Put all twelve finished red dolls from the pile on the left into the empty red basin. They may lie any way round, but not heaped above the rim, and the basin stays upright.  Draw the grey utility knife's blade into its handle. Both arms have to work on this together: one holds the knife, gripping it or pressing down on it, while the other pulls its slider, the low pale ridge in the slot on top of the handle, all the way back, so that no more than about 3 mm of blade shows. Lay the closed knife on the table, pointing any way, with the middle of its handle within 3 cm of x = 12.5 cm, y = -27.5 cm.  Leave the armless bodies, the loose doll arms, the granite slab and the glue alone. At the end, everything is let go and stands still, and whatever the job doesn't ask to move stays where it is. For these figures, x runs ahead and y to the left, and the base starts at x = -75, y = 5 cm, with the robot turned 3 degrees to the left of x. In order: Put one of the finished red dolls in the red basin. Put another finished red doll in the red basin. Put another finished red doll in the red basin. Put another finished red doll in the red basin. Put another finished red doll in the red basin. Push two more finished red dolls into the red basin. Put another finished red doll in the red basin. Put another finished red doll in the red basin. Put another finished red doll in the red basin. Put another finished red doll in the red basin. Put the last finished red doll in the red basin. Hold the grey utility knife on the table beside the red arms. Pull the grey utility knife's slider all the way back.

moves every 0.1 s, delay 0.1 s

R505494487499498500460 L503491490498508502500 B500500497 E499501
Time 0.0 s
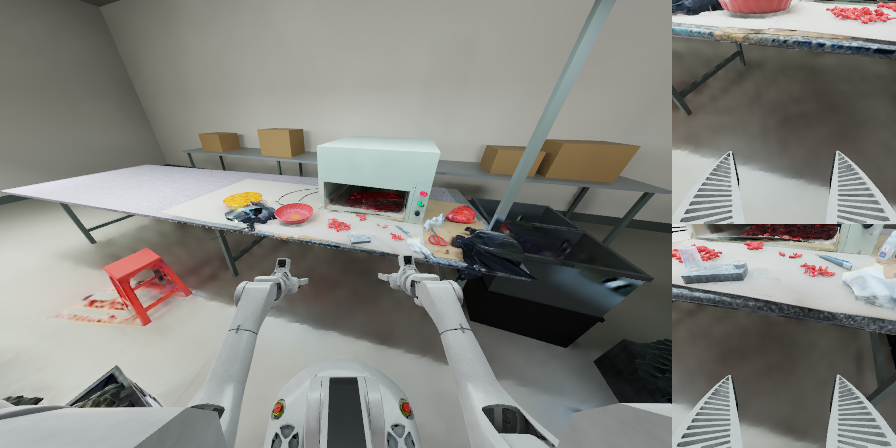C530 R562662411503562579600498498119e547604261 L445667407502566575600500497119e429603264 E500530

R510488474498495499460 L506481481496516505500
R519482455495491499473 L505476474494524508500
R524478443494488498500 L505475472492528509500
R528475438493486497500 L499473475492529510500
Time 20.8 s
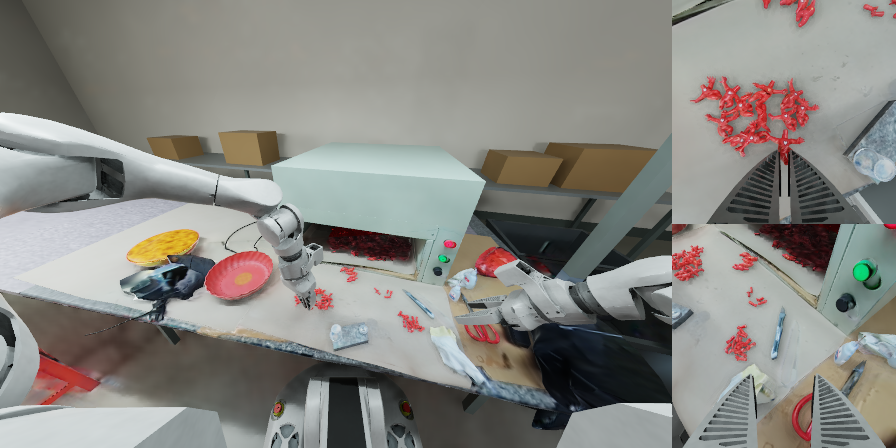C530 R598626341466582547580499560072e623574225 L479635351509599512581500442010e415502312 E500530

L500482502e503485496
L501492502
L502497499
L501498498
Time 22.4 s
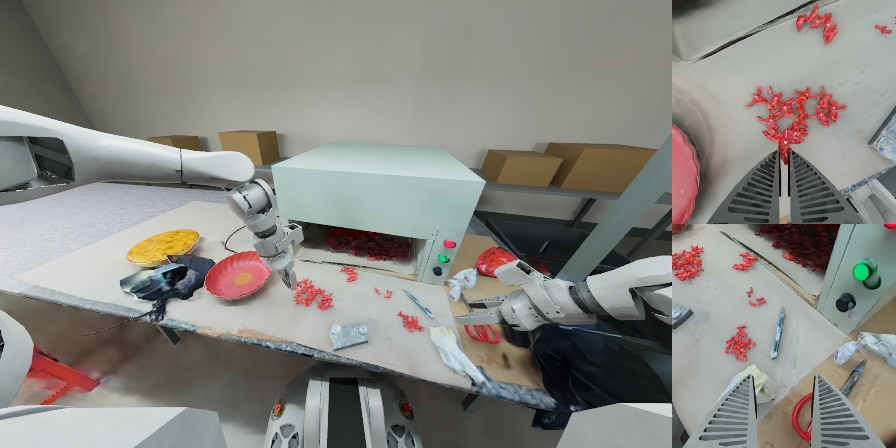C530 R598626341466582547580499560072e623574225 L461624363512598515578500438009e406497303 E500530

L436501532503502496500e479505480
L437502532503502496500e486502484
L439496539505503496500
L440496540505503495500
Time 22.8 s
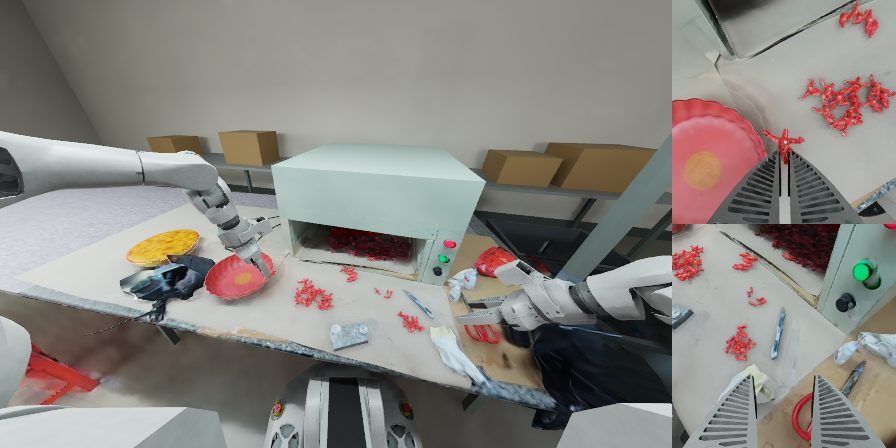C530 R598626341466582547580499560072e623574225 L435624376517597519575499434009e398500296 E500530

L439498538505503496500
L438499538505503497500
L439507535504503497500
L439513534504504497500
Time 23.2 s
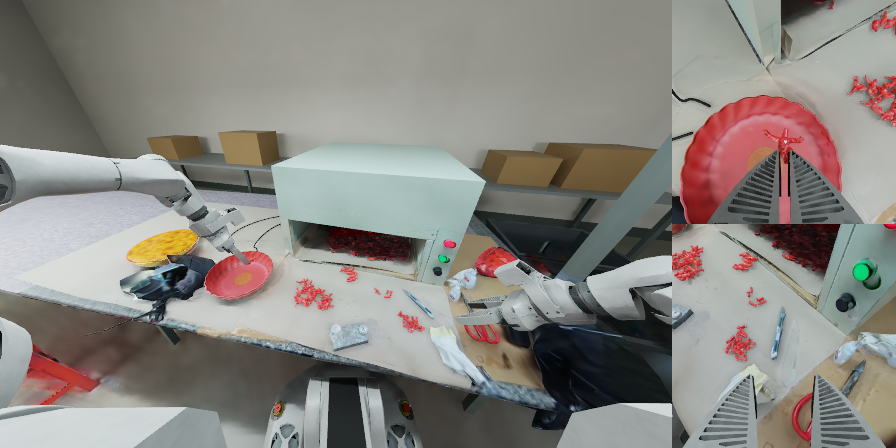C530 R598626341466582547580499560072e623574225 L411623391525594524572499430009e398504298 E500530

L454535523503504498500
L470553515503503499500
L487551503
L494540497
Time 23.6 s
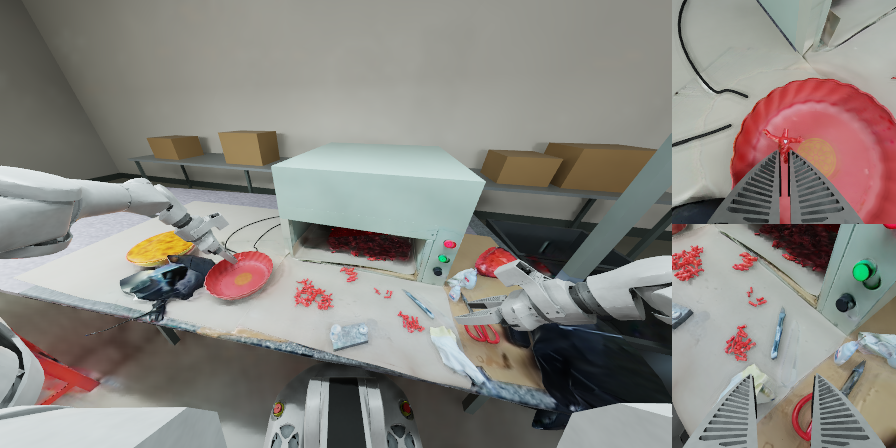C530 R598626341466581547580499560072e623574225 L394635401529591528569501428009e406518309 E500530

L500520498499501500533
L501508498499501500533
L503488500500501500519
L504474500
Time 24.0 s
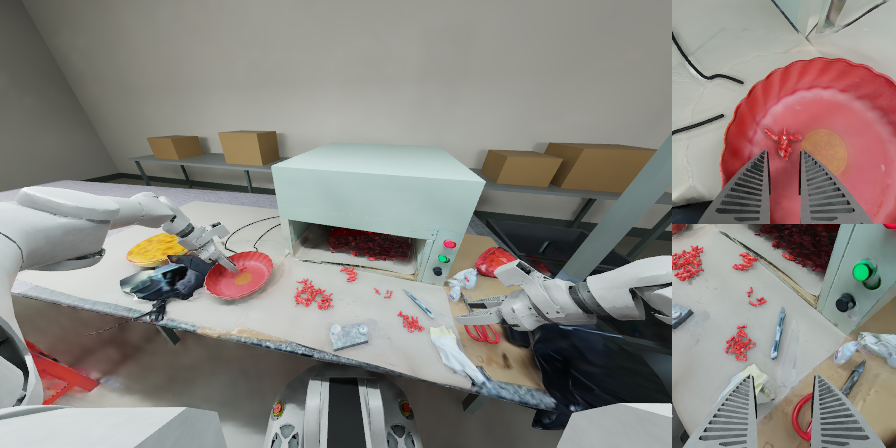C530 R598626341466581547580499560072e623574225 L394641400529592527568500427039e410524312 E500530

L514463498501511504500
L527457496501522507500
L548468496502530508500
L559485494502534509500
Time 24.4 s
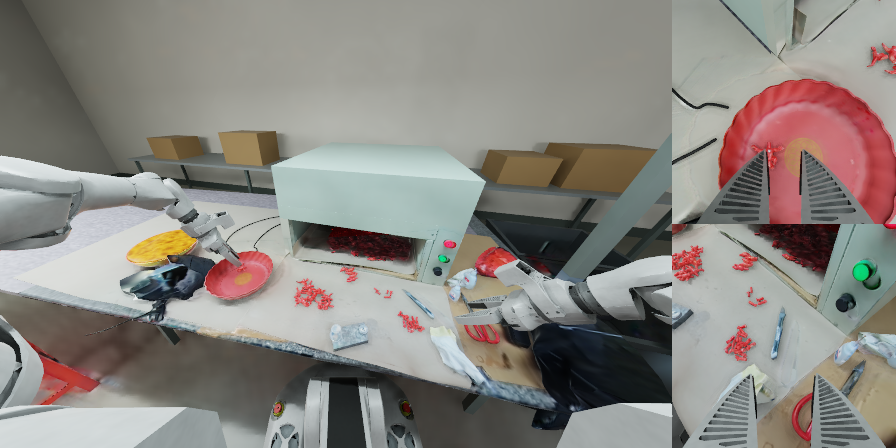C530 R598626341466581547580499560072e623574225 L402629398528594521552503415040e407513309 E500530

L564495492501538510521
L564497492501540511520
L565499491501541511511
L564499490501541511500
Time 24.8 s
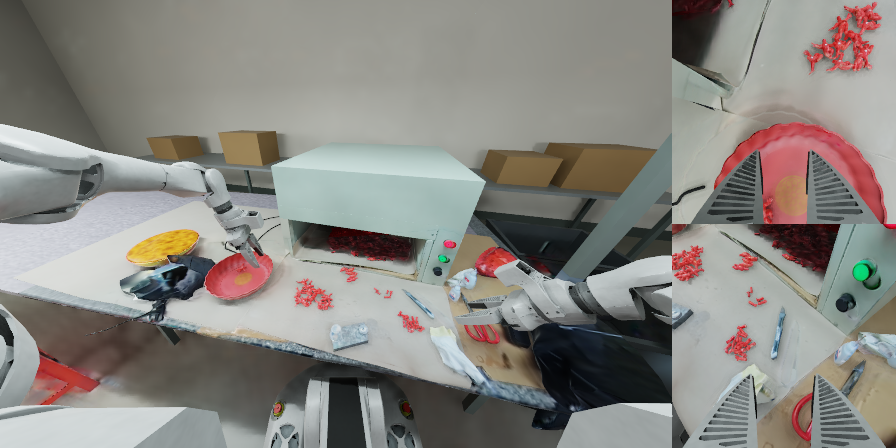C530 R598626341466582547580499560072e623574225 L427626396522597509501509400058e413506312 E500530

L564500490501540511500
L564502489501540511500
L563506489500536510500
L562509489500532509500e552497514
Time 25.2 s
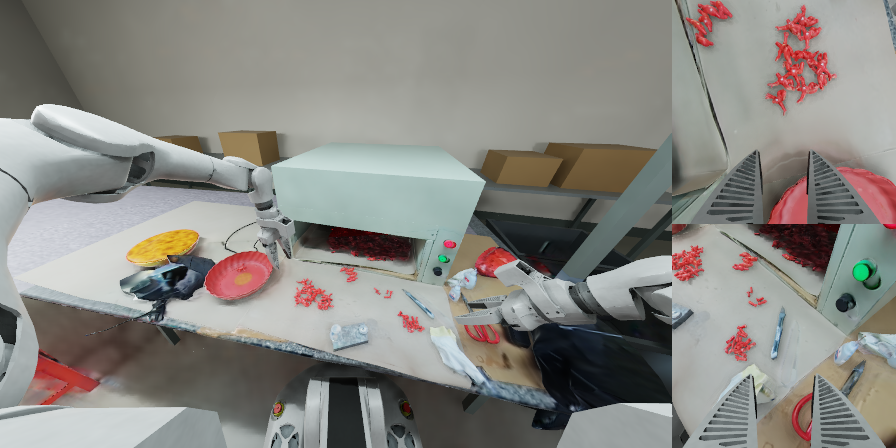C530 R598626341466581547580499560072e623574225 L452626394509600501448506415059e427502318 E500530

L548511491500523506500e543499510
L535508495501515504500
L516504499501507502500
L504503499500503501500
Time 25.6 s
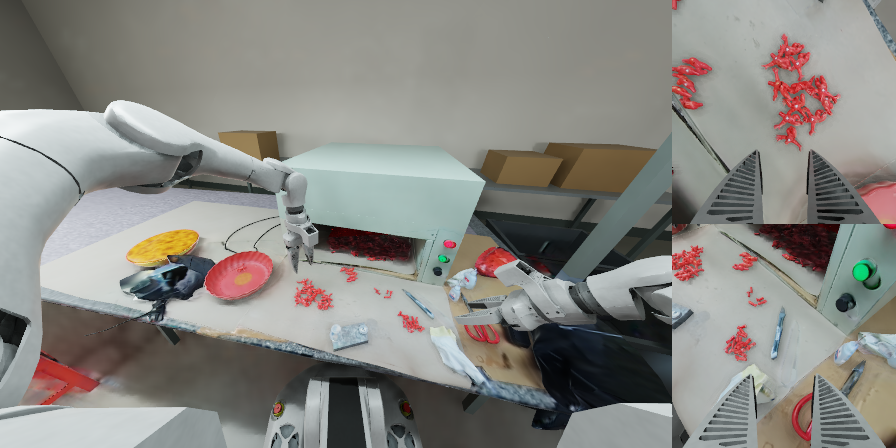C530 R598626341466581547580499560072e623574225 L470629391502600500426501433059e442502322 E500530

L500502499
L499502499
L499502499
L499502499
hold
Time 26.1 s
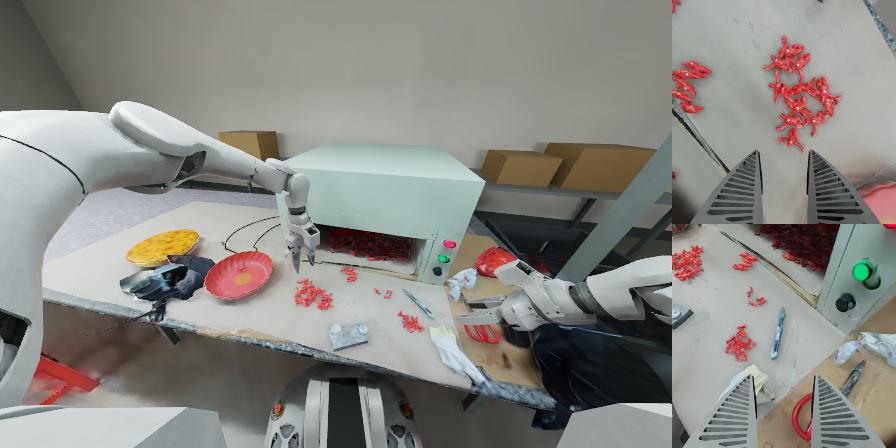C530 R598626341466581547580499560072e623574225 L471629391501600500425501434059e443502323 E500530

hold
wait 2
L503511494
L506523489
L503528491
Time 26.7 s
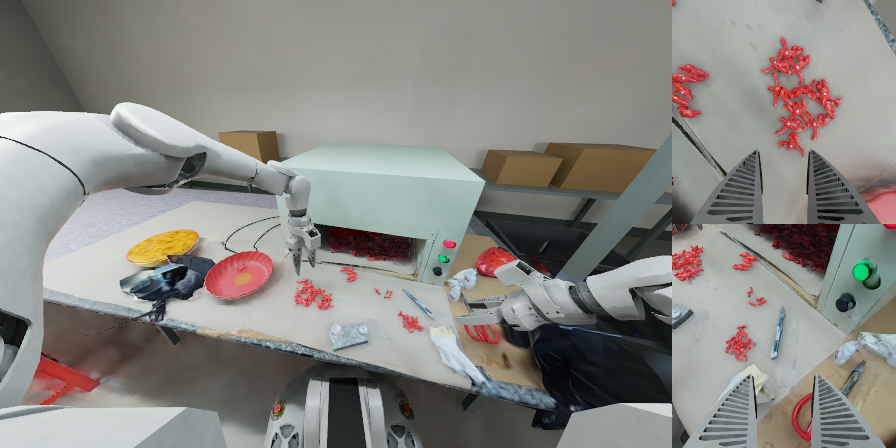C530 R598626341466582547580499560072e623574225 L472632390501600500425501434059e443503323 E500530

L501526495
L499521498
L498516501
L498514502
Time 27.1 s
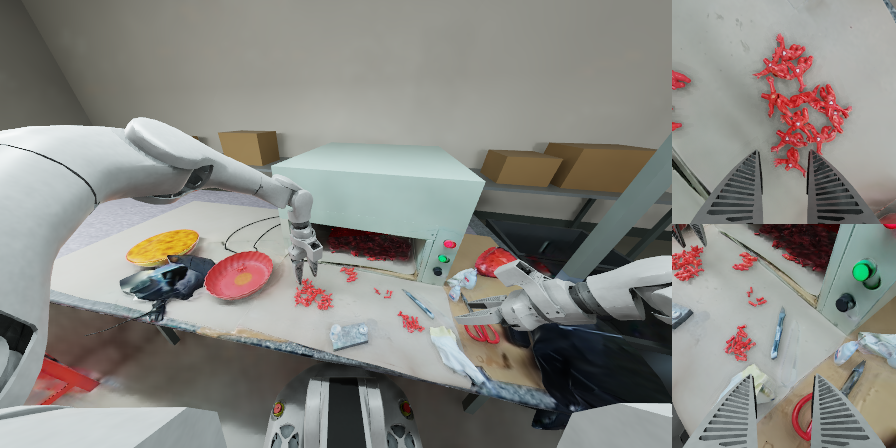C530 R598626341466582547580499560072e623574225 L473641387501600499424501435059e444507324 E500530

L498513501
L498508501500499500495
L498503501500499500495
L498501501500500500491
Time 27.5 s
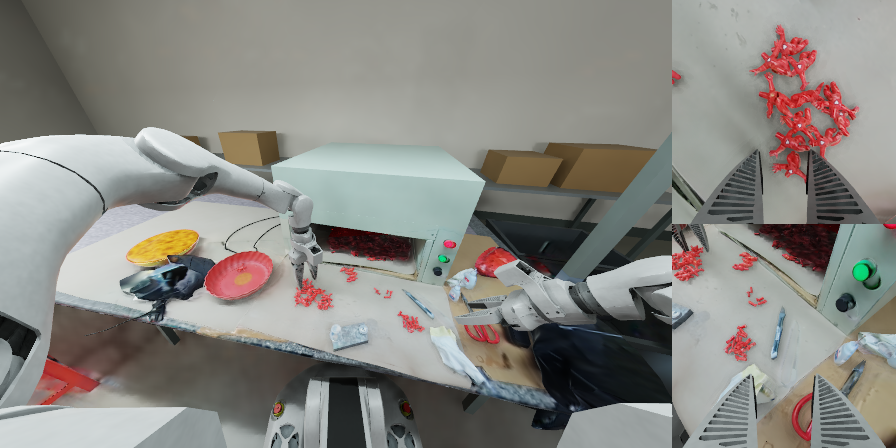C530 R598626341466581547580499560072e623574225 L473645387501600499425500434056e445510325 E500530

L499500501500500500491
L499500501500500500491
L499500501500499500491
L499501501500499500491
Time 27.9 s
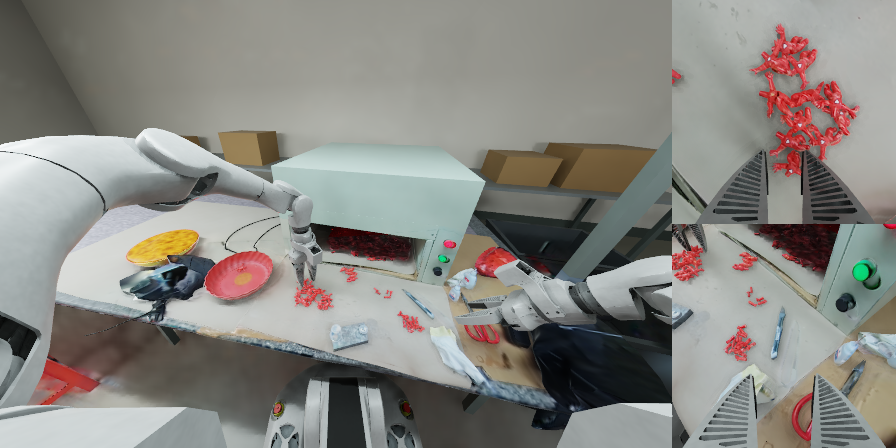C530 R598626341466582547580499560072e623574225 L473645388501600499425501434041e445510325 E500530

L499500501500500500491
L499500500500500500491
L500500499500500500491
L500500500500500500491
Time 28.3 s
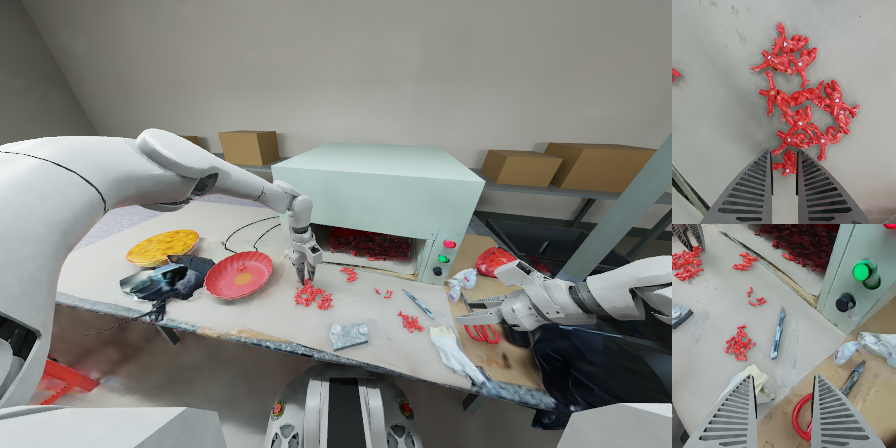C530 R598626341466582547580499560072e623574225 L472645388501600500425501434030e445510325 E500530

L500500500500500500495
L500500500500500500495
L500493500500500500495
L500486500500500500505
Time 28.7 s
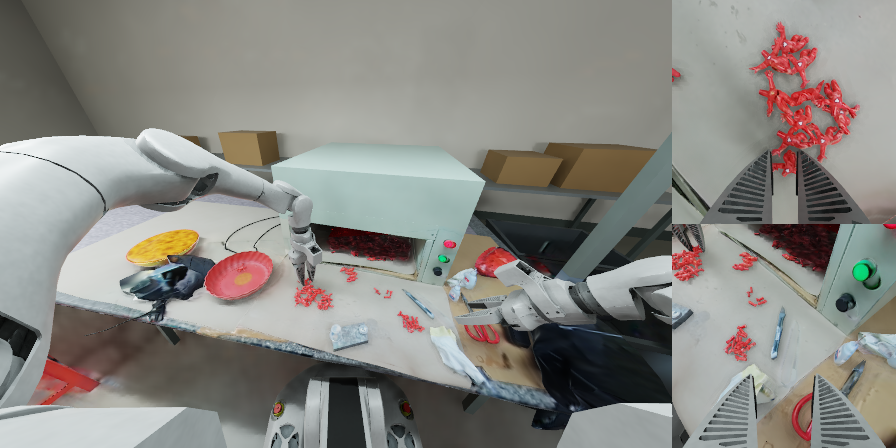C530 R598626341466581547580499560072e623574225 L472645388501600499425500434030e444510324 E500530

L500473500
L500465501
L501466503
L502471503
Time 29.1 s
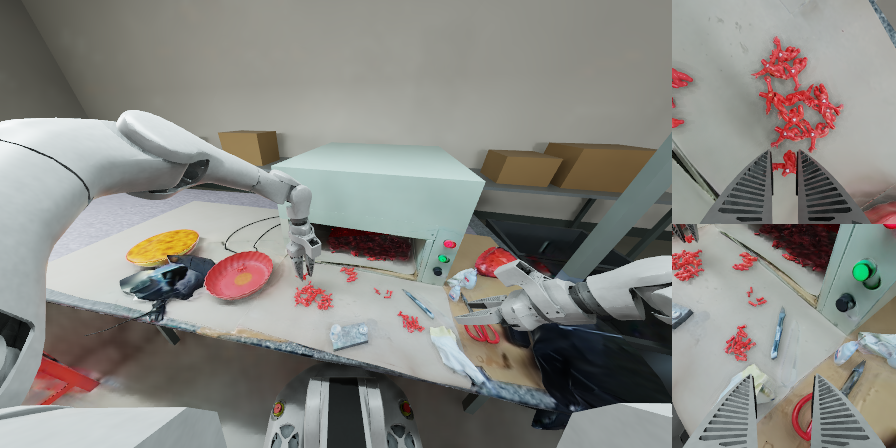C530 R598626341466582547580499560072e623574225 L472636387501600499425500434030e443504323 E500530

L502483502e503487496
L502492502e504493498
L503496502
L504497502
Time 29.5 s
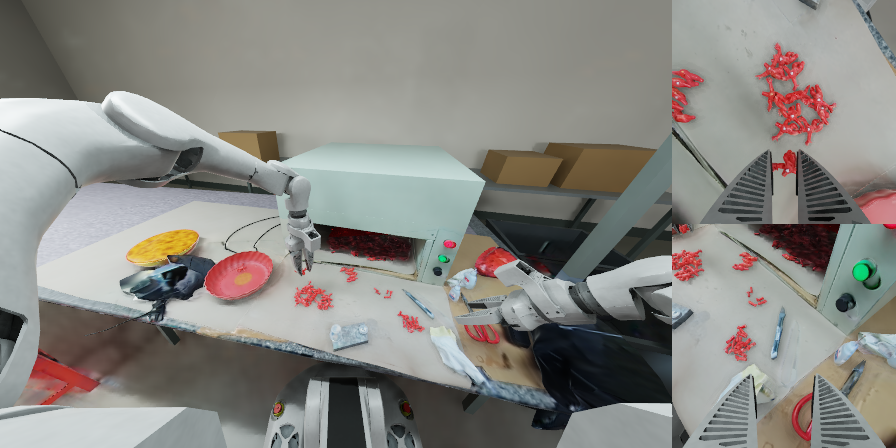C530 R598626341466582547580499560072e623574225 L471631387500600499425500434030e443500322 E500530

L504498502
L504498502
L503498501
L502499501
hold
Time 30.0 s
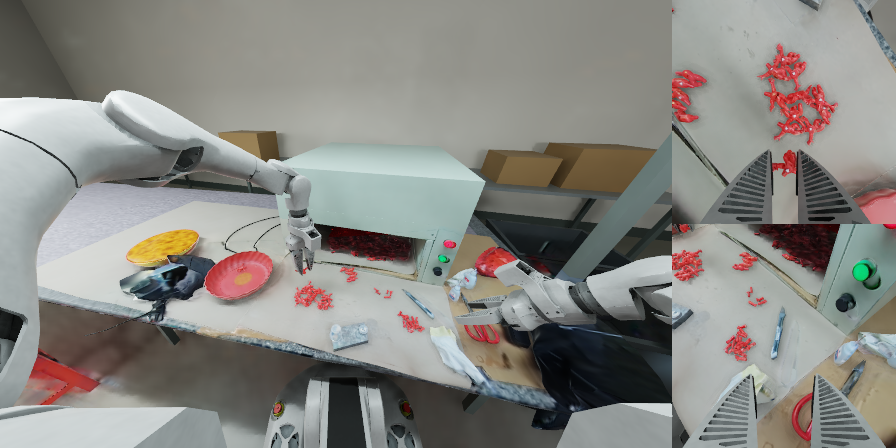C530 R598626341466582547580499560072e623574225 L472630388501600499425500434030e443500322 E500530

hold
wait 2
L487494499500497499500
L473489499499493498500
L452485499499487497500
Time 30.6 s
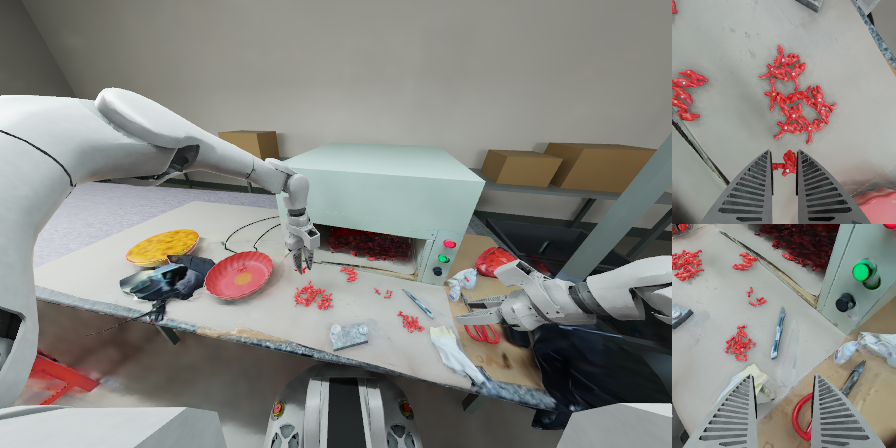C530 R598626341466582547580499560072e623574225 L470628388502600499427501432030e440499321 E500530

L438484498498482496500
L431488499498478494500
L429494499498476493500
L428498498497474493500
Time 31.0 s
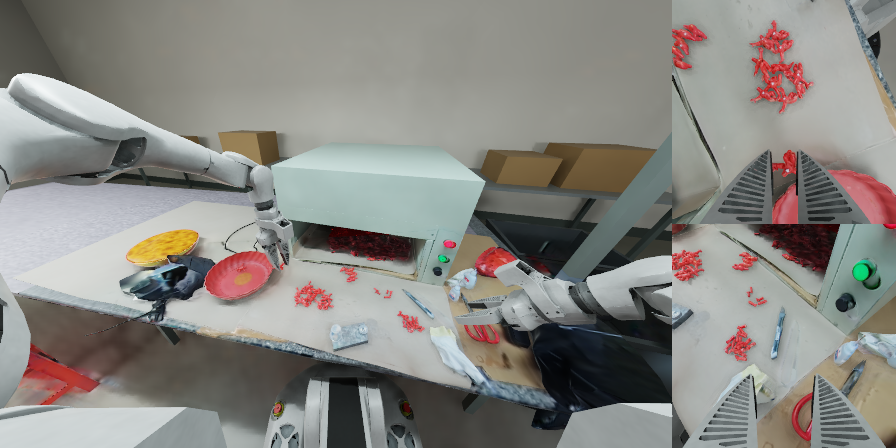C530 R598626341466582547580499560072e623574225 L447624387510599498446504416030e425497316 E500530

L428500498497474493500e472512489
L428502497496474493500e477516491
L429500498497475494500
L431510496497476494500
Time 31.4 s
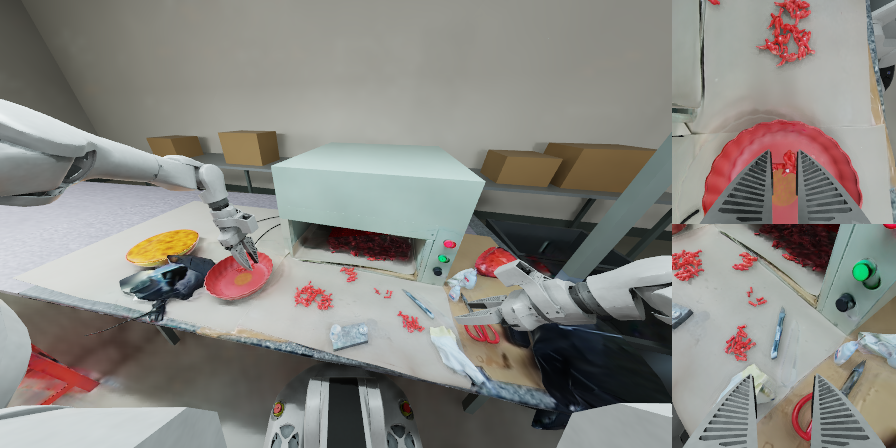C530 R598626341466582547580499560072e623574225 L419623386521598500480504402030e414503312 E500530

L433518494497477494500
L450537493497481495500
L467553492496485496500e521576518
L483550490496492498500e525568515
